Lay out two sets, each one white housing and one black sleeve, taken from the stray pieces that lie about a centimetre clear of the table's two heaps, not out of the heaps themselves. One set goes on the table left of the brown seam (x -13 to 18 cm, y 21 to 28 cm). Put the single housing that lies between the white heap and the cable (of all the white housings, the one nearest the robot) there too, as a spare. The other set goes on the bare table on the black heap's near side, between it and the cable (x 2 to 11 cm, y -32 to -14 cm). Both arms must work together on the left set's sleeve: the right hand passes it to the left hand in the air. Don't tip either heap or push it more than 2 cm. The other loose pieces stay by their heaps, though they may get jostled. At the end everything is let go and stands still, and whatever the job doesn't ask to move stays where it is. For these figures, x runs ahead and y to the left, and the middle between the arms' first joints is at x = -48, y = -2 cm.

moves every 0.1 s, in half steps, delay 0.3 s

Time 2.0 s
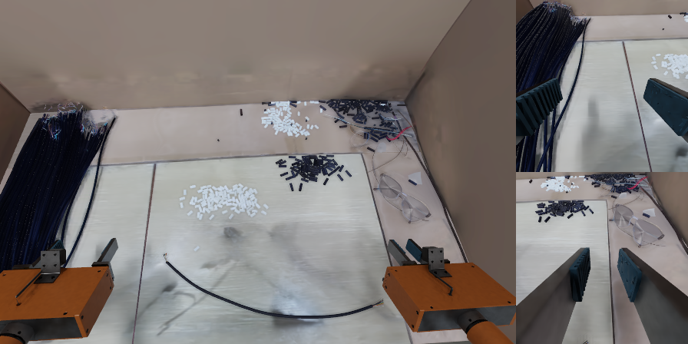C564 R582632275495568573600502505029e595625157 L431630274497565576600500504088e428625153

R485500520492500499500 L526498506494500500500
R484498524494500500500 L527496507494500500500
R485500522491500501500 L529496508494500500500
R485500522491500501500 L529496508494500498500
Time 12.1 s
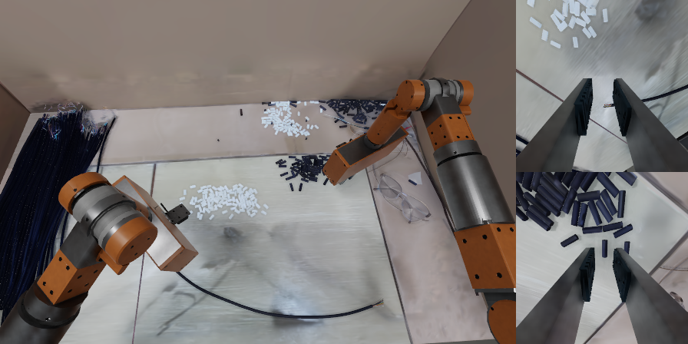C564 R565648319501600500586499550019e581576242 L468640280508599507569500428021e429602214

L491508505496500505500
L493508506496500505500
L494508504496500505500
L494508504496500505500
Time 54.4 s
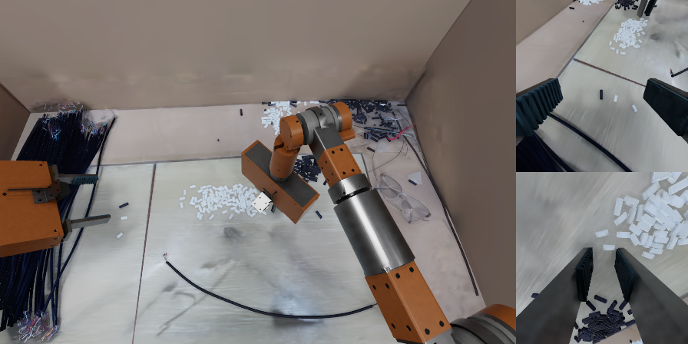C564 R519649301501600500430501571023e557577234 L429633297566566535547500412088e392609198

R497504501
R500506500
R500506500
R500506500
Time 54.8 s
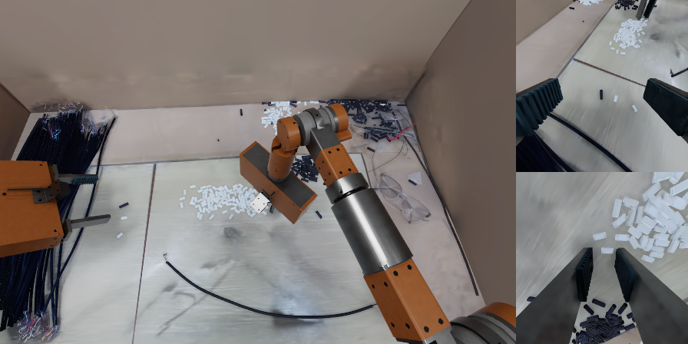C564 R518651301501600499429501571023e557576234 L429633297566566535547500412088e392609198

R500506500
R500506500
R500500500
R500500500
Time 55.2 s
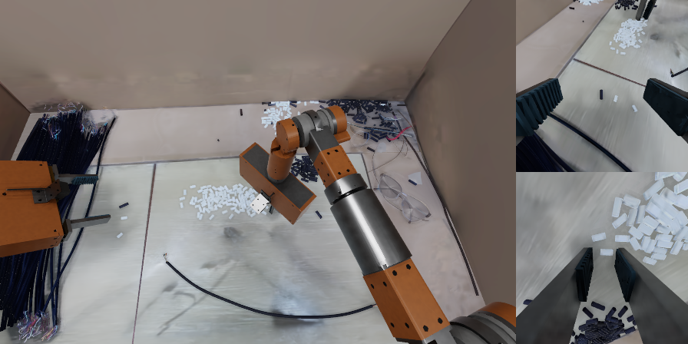C564 R518652301501600499429501571023e557576234 L429633297566566535547500412088e392609198

hold
R500498500
R501498498
hold
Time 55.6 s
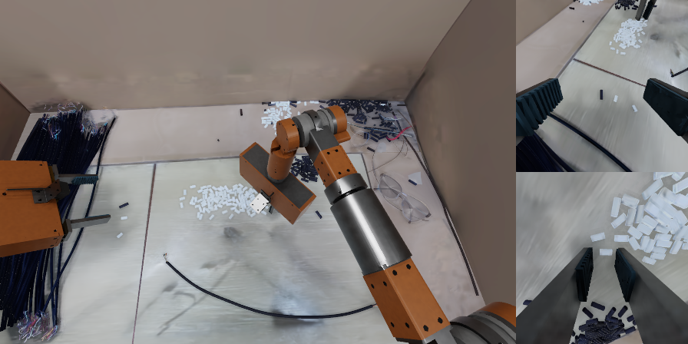C564 R518652301500600500430501571023e557576234 L429633297566566535547500412088e392609198

hold
hold
hold
R500500500500500500477
R500500500500500500477
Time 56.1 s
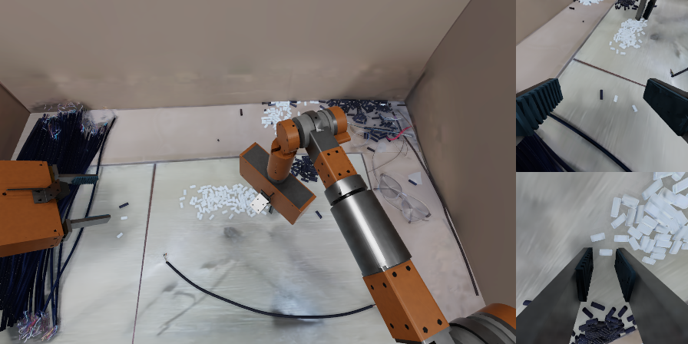C564 R518652301500600500430500571023e557576234 L429633297566566535547500412088e392609198

R500498500500500500487
R500498500500500500491
R500500500500500500491
R500500500500500500491
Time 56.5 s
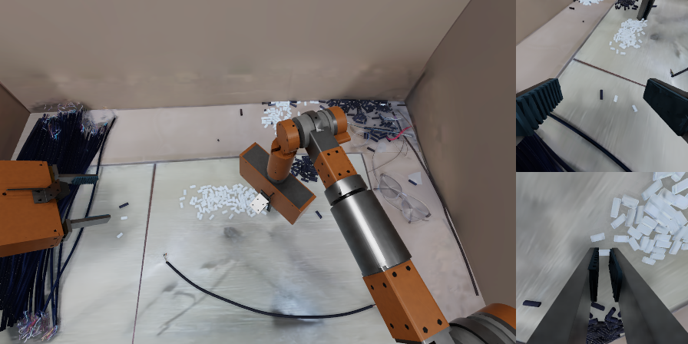C564 R518652301500600500430500571010e557576234 L429633297566566535547500412088e392609198

R500482500
R500466500
R499478502
R499496502
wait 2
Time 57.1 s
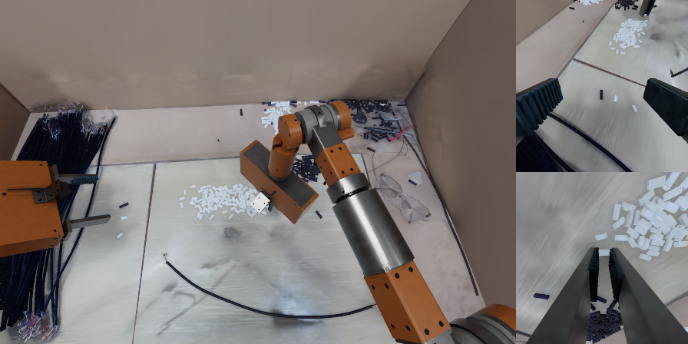C564 R518648301500600499430501571010e557576234 L429633297566566535547500412088e392609198

hold
R510494498500510500491
R522490494500520500491
R523490492500522500491
R512496496500512500491
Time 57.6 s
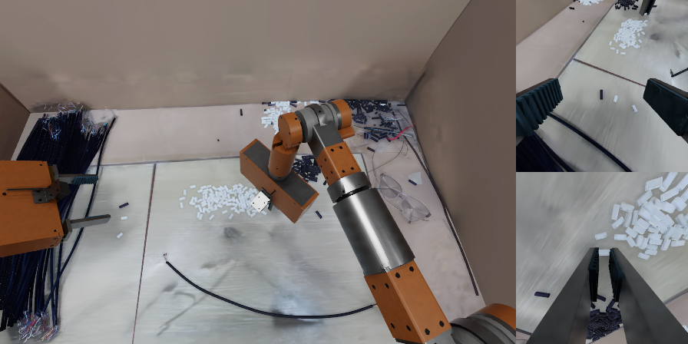C564 R518647301500600500432501573010e557577233 L429633297566566535547500412088e392609198

R514498497500510500491
R525498493500514500491
R526500494500514500491
R526500494500516500491
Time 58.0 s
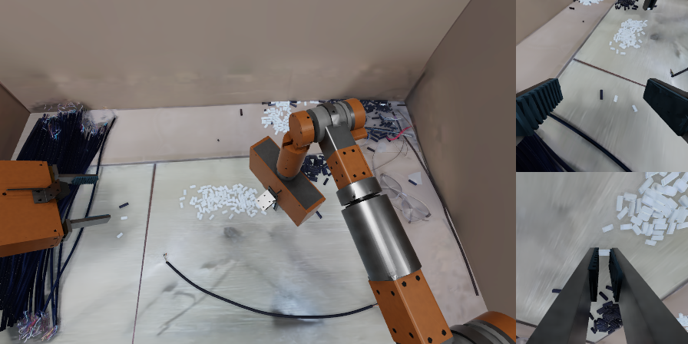C564 R522645300501600500441501581010e559581231 L429633297566566535547500412088e392609198

R519498495500512500491
R520502493500512500491
R525502493500514500491
R526504494500516500491
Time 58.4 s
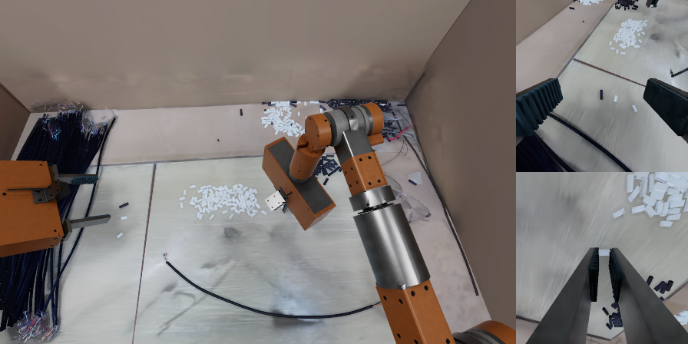C564 R527645299501600500449501586010e561585230 L429633297566566535547500412088e392609198

R526504494500516500491
R519504495500510500491
R519508495500514500491
R525510493500518500491
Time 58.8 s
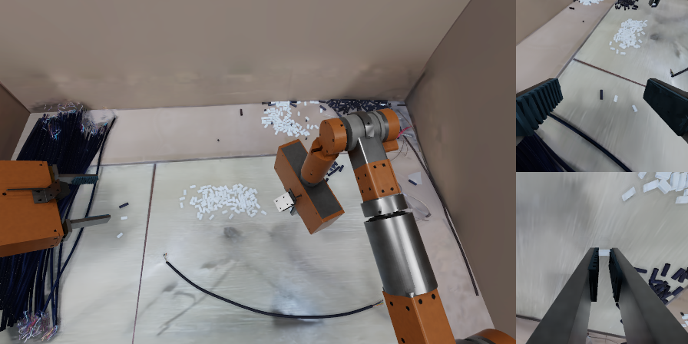C564 R532645297500600500459500591010e563588228 L429633297566566535547500412088e392609198

R525512493500518500491
R519512495500516500491e497512486
R513514495500522500491e493508486
R509518495499532502491
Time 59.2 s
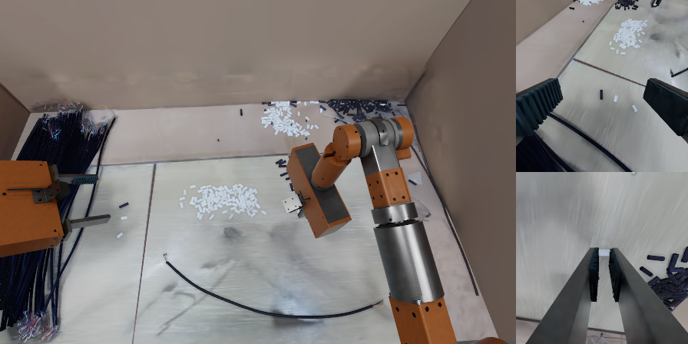C564 R538647296500600500471500596010e565592225 L429633297566566535547500412088e392609198

R505516498500522500491
R503512499500512500491
R501506498500506500514
R501500498500500500512
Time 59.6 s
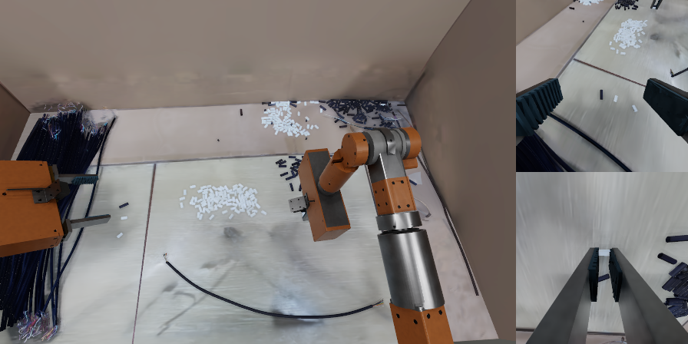C564 R540650295500600500488500599010e564593223 L429633297566566535547500412088e392609198

R500500500500500500506
hold
hold
hold
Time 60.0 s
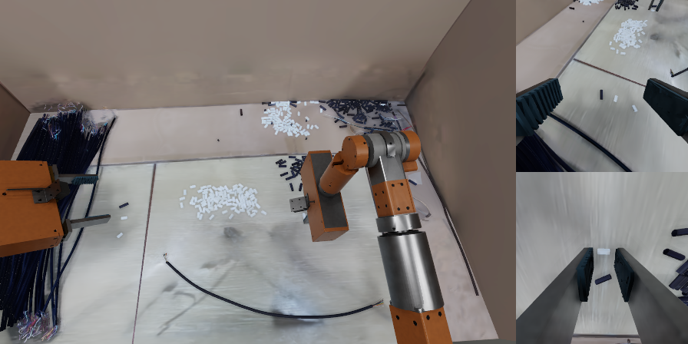C564 R541651295501600500492500600022e564594223 L429633297566566535547500412088e392609198

R500494500
R500488500
R502472501500500500540
R504458500500500500540
R512450503500500500540
R518446503500500500540
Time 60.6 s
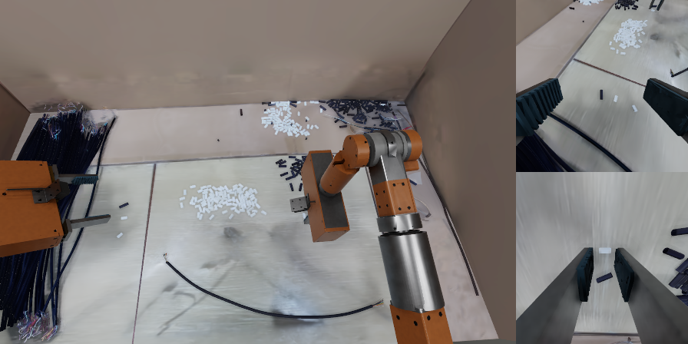C564 R541649295501600499492501600027e564594223 L429633297566566535547500412088e392609198

R522452505502500501531
R524462505502500501518
R514482503500500500506
R504496502
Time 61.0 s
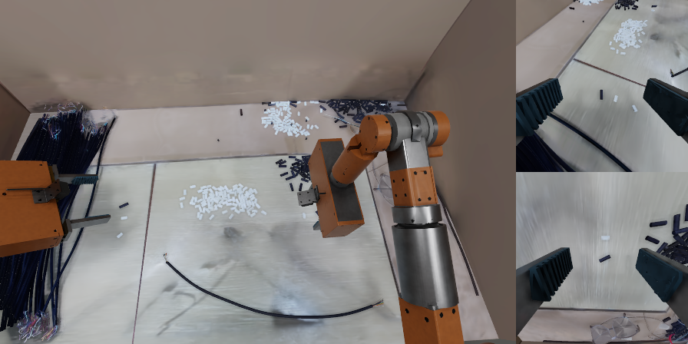C564 R544637295501600500491501600082e565591225 L429633297566566535547500412088e392609198

hold
hold
hold
hold
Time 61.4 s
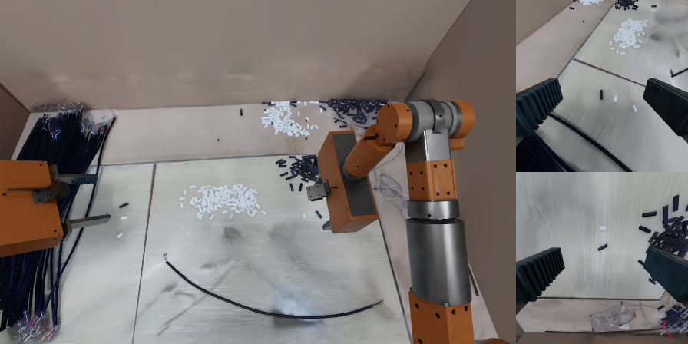C564 R546635296501600500492500600088e566591227 L429633297566566535547500412088e392609198

hold
hold
hold
hold
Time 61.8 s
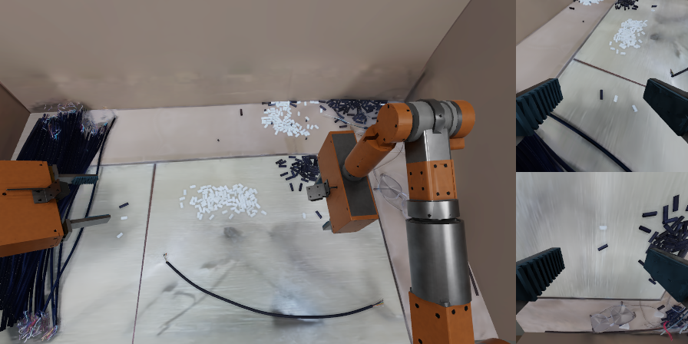C564 R546635296501600500492500600088e566591227 L429633297566566535547500412088e392609198

hold
hold
hold
hold
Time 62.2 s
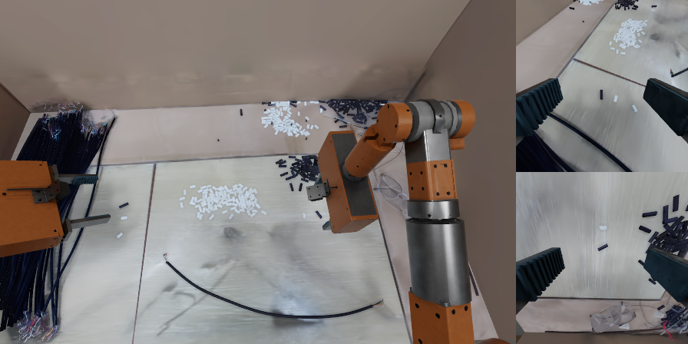C564 R546635296501600500492500600088e566591227 L429633297566566535547500412088e392609198

done
